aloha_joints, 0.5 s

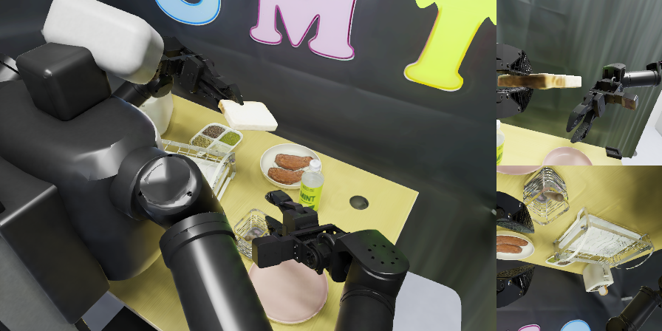R joints 67 -56 -47 -127 25 -47 18, 264 -217 244, 43 78 -46, 41 29 87, 45. L joints -32 21 -21 -109 0 -33 -77, 356 -72 421, -14 -96 -24, -24 26 -94, 12. Camera -232 -490 924, 60 40 -69, 55 -84 0
[-0.561, 0.360, -0.369, -1.894, -0.005, -0.572, -1.338, 0.13, 1.167, -0.973, -0.814, -2.217, 0.442, -0.820, 0.310, 0.49]

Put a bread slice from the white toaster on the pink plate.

[-0.561, 0.360, -0.369, -1.894, -0.005, -0.572, -1.338, 0.00, 1.003, -0.882, -0.692, -2.316, 0.201, -0.779, 0.059, 0.50]
